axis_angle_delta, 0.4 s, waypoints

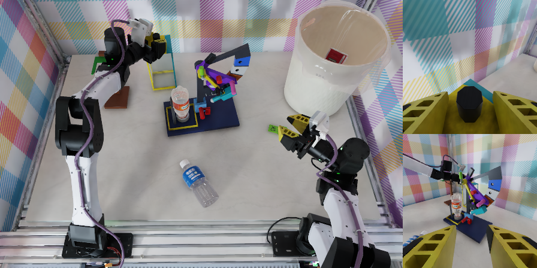R 269 -233 243, 69 72 3, 72 -69 -1, 37. L 634 145 219, 77 -61 -18, -62 -79 0, 53. Camera -166 -6 948, 50 1 -87, -1 -100 -1

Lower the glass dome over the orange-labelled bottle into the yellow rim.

right position: 0.0 0.0 0.0; rotation: 0.28 0.95 -0.16 0.2; gripper: 3.7
left position: 0.0 0.0 0.1; rotation: -0.97 0.06 0.21 0.3; gripper: 4.9
